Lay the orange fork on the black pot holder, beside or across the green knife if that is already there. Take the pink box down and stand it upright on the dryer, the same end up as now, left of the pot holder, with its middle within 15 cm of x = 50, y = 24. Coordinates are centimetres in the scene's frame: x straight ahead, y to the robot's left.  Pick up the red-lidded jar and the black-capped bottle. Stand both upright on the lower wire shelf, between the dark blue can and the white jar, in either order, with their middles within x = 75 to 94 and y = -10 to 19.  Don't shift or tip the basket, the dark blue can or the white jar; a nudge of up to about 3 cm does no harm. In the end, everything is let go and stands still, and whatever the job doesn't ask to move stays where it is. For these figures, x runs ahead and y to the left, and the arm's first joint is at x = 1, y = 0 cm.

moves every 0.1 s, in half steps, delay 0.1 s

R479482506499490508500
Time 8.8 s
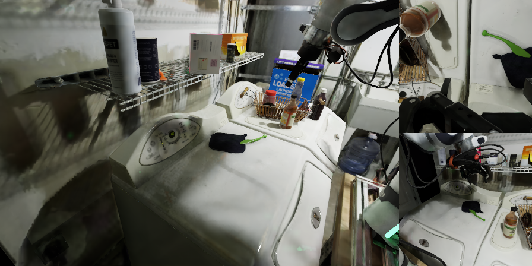C530 R597556451490594532443521421084e677474339

R455464515498480516500
R422434524497466528500
R399414535498456536500
R386404542496448541500
R378400547496446541500
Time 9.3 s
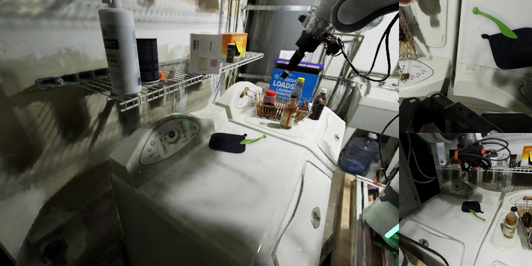C530 R587547453473592527453512412084e679474344

R376402549498446540500
R376404549498446538500
R378404547500446536500
R382404545498446536500
R386404542500448534500
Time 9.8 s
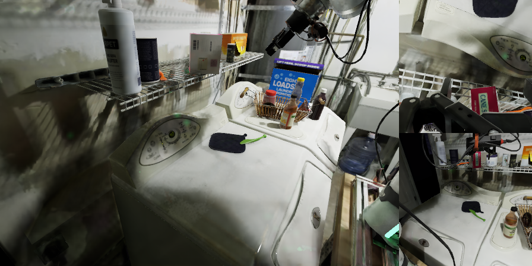C530 R566529460442581511482501402084e675473357

R390406542500448534500
R397414539501454530500
R405422538505458526500
R431448531506470515500
R454470523507482507500
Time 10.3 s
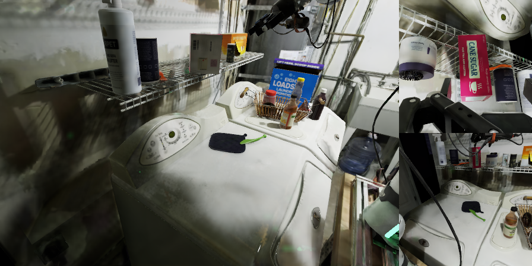C530 R549514466425565491510497401084e659473367

R473486513506490501500
R486490505504492502500
R494490499502494502500
R498490498502494502500
R500492498
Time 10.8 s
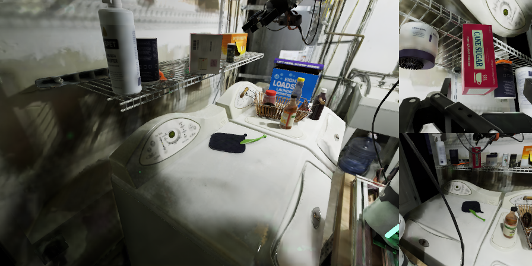C530 R544512468425565489515500401084e650474370

R498496498
hold
R498502498
R498504500
hold
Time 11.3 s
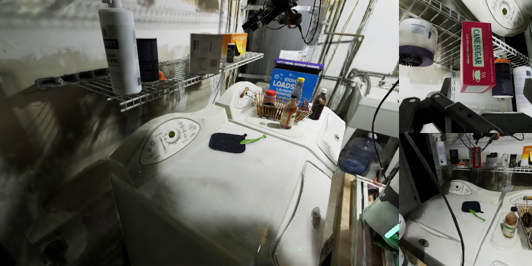C530 R544511468425565488516500401084e650475370

hold
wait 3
R479508494500504502500
R459518490
R428532483500510500500
R406546482500514500500
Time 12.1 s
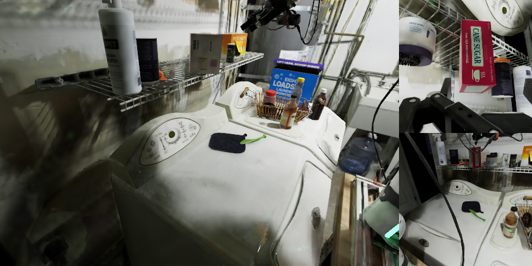C530 R542512467424564488517500401084e648475370

R393550481498514500500
R393550481498514500500
R402540488498514500500
R411530495500512500500
R418520501500510500500
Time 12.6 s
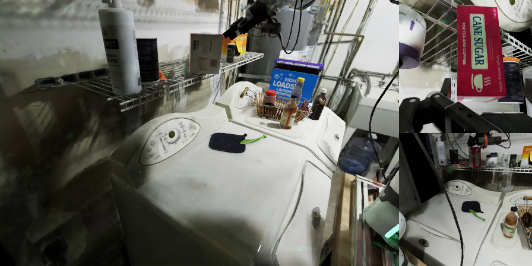C530 R523520462424564490513500401084e640476369

R422512504500510500500
R430508507500510500500
R439508508500508500500
R459504510500508500500
R475502513500508498500
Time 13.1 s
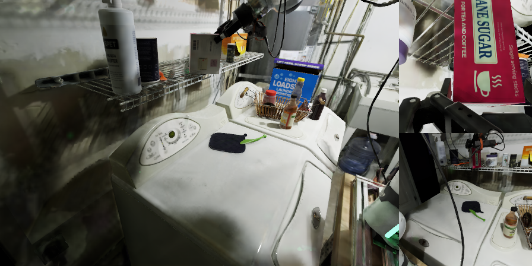C530 R511523460424564491512500401084e631479369

R490500515498508500500
R495496513498508500500
R497498512498508500500
R499498512498508500500
R499500508498506500500
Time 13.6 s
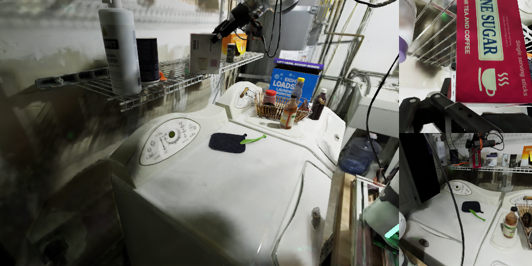C530 R509523461424564492511500401084e629480370

R499502506
hold
hold
R500500500502500500460
R500500500502500500460
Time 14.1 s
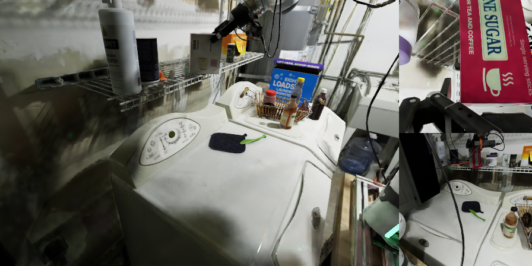C530 R508523462423564493508499400083e629480370

R500500498502500500460
R502502498500498498460
R502504496500498498460
R502504496500498498460
R502504496500498498460
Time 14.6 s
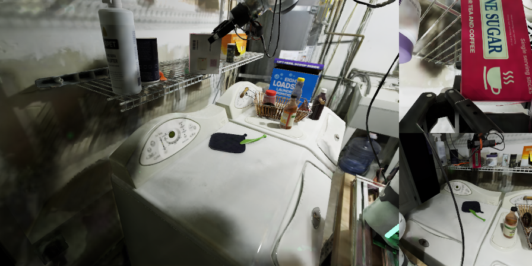C530 R508522462423564494508500400062e629480370

R502504496500498498460
R502504496
R502504496
R502504496
R502504496
R502504496
R502504498
R502504498
R502504498
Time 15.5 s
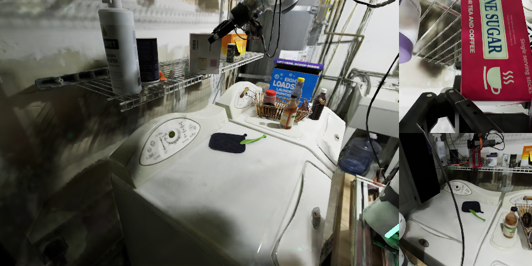C530 R508522462423564494509500400062e629480370

R502504498
R502504498
R502504498
R502504498
R502494498
R502486496
R507472493
R511460493
R528452481
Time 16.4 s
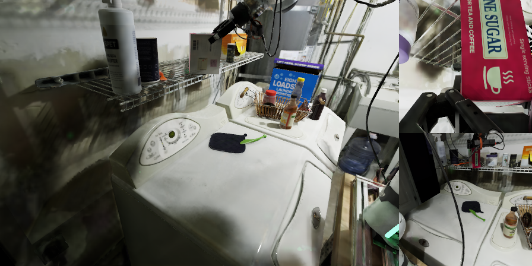C530 R509522461425565492510500400061e630480370

R547446469
R574446440501500508490
R595448412499498510490
R603464385497492512490
R600478361497486514490
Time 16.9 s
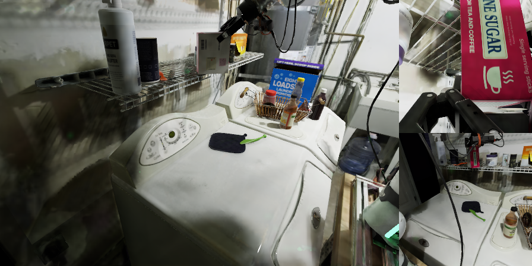C530 R518520455428569491512500401061e639476368

R577510351498482516490
R553538350500480516490
R523574357502478516490
R504600367503476514490
R491614378503476514490
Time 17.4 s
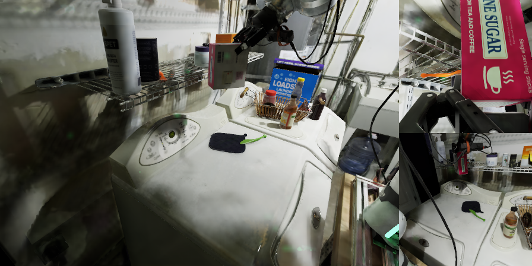C530 R529530430430568478527497404061e661473364

R482616385504478516490
R477614392504480516490
R475612398504480516490
R472614404503480514490
R470618409503482514490
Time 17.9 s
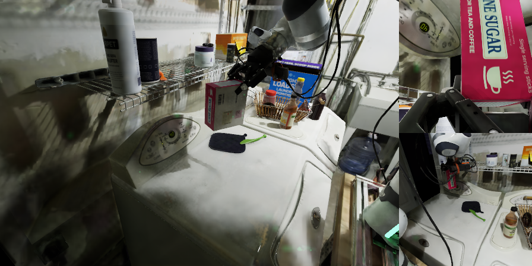C530 R527556404435567464546496411061e660473364

R470620425505486512490
R469620439505488510490
R474614466507494509490
R476608486507498509490
R481588506505502510490
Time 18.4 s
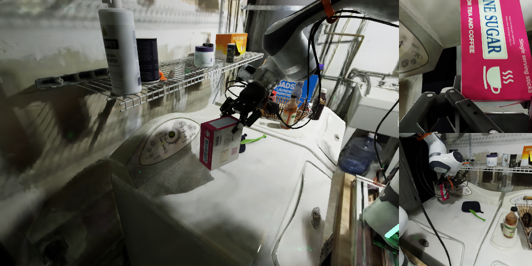C530 R524581387440566454557496418061e646474362

R484570516505504510490
R484546520503506510490
R482528522503506510490
R480514524503506510490
R480508524503506510490
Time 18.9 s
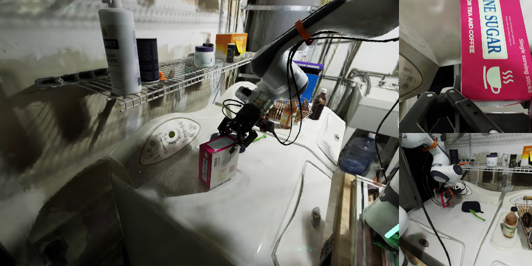C530 R524597385441567454559496419061e633477360

R481504526503506512490
R483502526503506510490
R485500526503506510490
R487500526503506508490
R486500524505506508490
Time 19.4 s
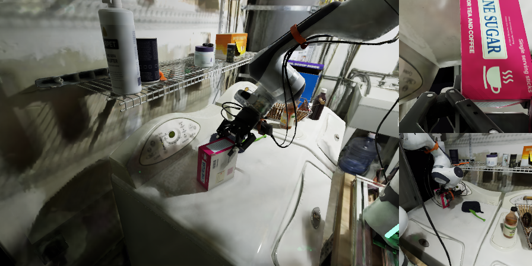C530 R524599385440565454559497419061e630478360

R486500524505508508490
R486500524505508508490
R488500523505506508490
R490500523505506506490
R494500521504504502490
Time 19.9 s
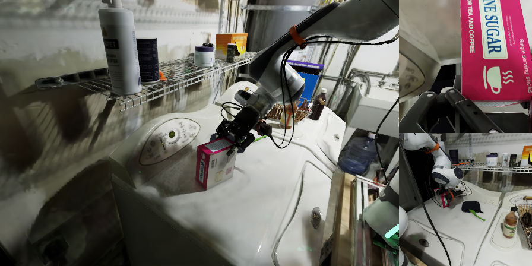C530 R522599386438564454558498419061e630478360

R498500516
R499500512
R501500506
hold
hold
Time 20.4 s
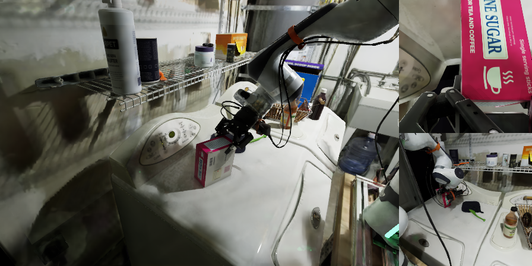C530 R522599388437564456557500418061e629478360

hold
R502500500500502500524
R502500500500502500524
R504496500500502500524
R504492498500500500517
R512474499498500500508
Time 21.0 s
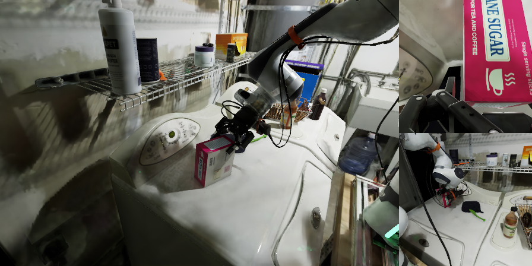C530 R522599389437565458556501417080e629478360

R520456502
R532422513
R540392518494502501500
R531362527492512499500
R521346532490522499500
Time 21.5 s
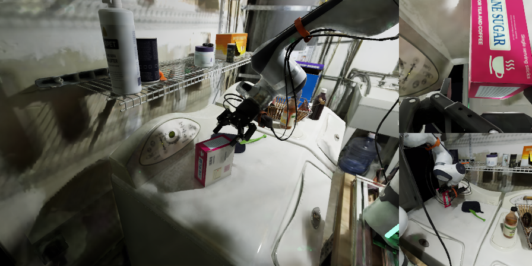C530 R523592395437566460555501416085e635476361

R501340532486530497500
R485344532485536495500
R471352531485540494500
R461362532487540491500
R457370533487540489500
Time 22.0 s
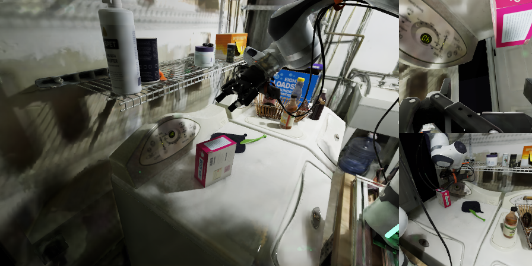C530 R520565405430565471535496406085e652473363

R456376537487540489500
R452386541487540489500
R450392545487540489500
R437408555489544487500
R422422566489546487500
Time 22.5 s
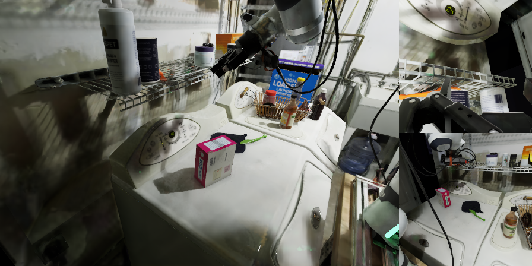C530 R511541415427566486508488401085e653473362

R398452583488550485500
R375476597488552483500
R362498607488552481500
R353508612488552481500
R366514601490546483500
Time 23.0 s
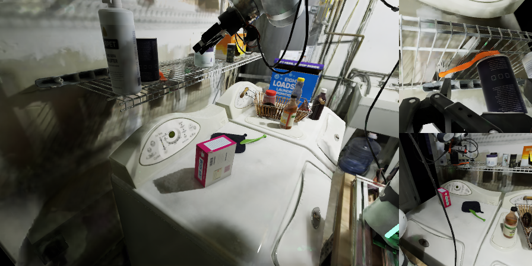C530 R495529430428569504477481405085e638476362

R380514587490538485500
R420512559493524487500
R455510533495514488500
R481506514495506488500
R498504502495502490500
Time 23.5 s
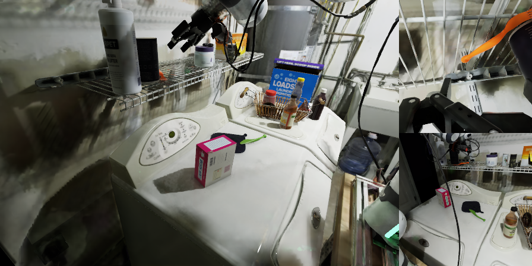C530 R477531443432572516458480412085e617485364

R504504498495500490500
R508506495495500490500
R506510495497500492500
R504510496
R500508496
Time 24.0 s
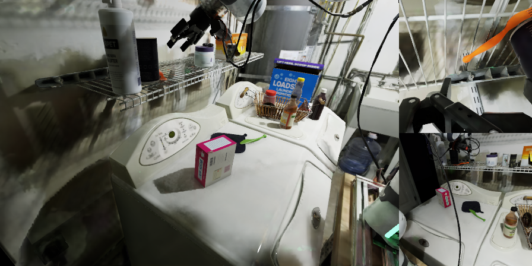C530 R477530444435574515457479412085e615486365

R500506496
hold
hold
hold
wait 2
R488510497500500500466
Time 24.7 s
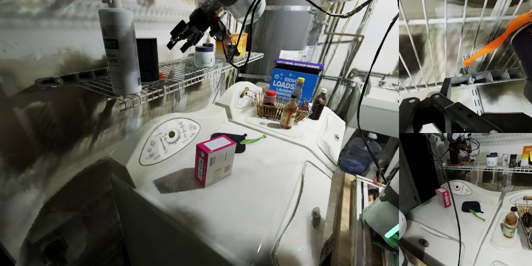C530 R477531444436575515456480412085e615487365

R474524499500500498466
R454542499500500498468
R438558500500500498478
R432564503500500498487
R432562507
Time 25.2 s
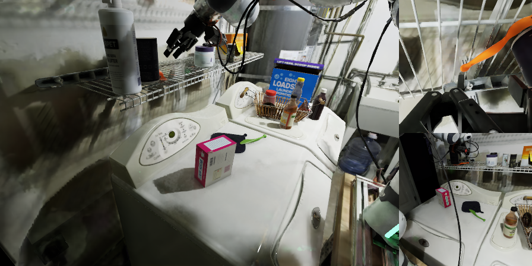C530 R473537443437577515456481412052e611490365

R443552510
R453542511
R463532510
R469524509499500506500
R473518509499500508500
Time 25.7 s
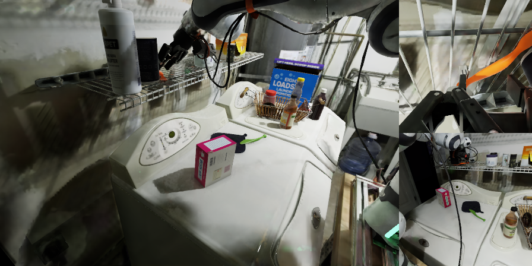C530 R465548443440578515456483412050e603497367

R475516507499500508500
R479508506499500508500
R483502506499500508500
R485498506499500510500
R486496505497500510500
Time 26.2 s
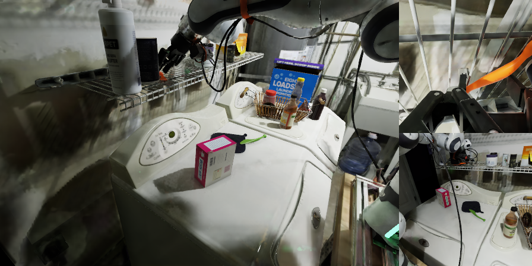C530 R464551443440579515456484412050e601499368

R486496505497500510500
R488496505499500508500
R490498505501500506500
R492500503
R494500501
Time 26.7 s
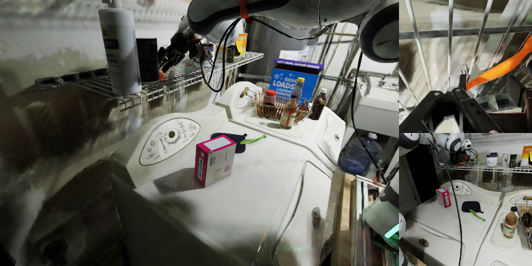C530 R462550444438577515455481412050e601500369

hold
hold
hold
hold
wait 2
R502502500500500500460
